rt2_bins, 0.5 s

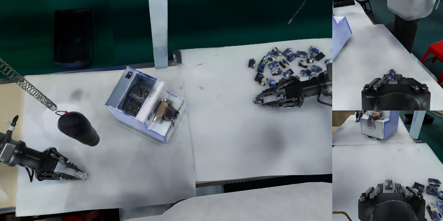R 375 -306 13, 7 77 -64, 100 -9 0, 30. L 214 261 15, -33 -69 -64, -90 43 0, 17. Camera 121 23 879, 28 -3 -96, -12 -99 0

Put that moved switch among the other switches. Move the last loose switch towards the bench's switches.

0 123 135 147 128 128 129 122 127 117 144 127 129 135 255
